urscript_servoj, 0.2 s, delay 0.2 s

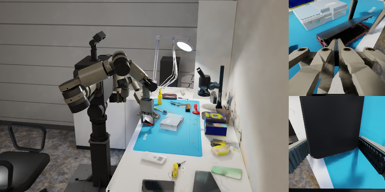R joints 22 100 113 69 -17 40 -43, 373 -134 4, 5 13 -99, 95 -30 0, 76. L joints -92 -108 166 -122 20 84 -11, 372 -6 34, 50 -68 -53, -82 -58 -2, 0. Camera 518 -1775 800, -10 93 -34, 99 10 0
servoj([0.3848, 1.7409, 1.9653, 1.2053, -0.2923, 0.7005, -0.7539]) # right
rq_move(0) # right
servoj([-1.6040, -1.8855, 2.8890, -2.1301, 0.3515, 1.4647, -0.1925]) # left
rq_move(255) # left

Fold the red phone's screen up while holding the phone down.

rq_move(1) # right
servoj([-1.6007, -1.9393, 2.8435, -2.0060, 0.3419, 1.3759, -0.1900]) # left
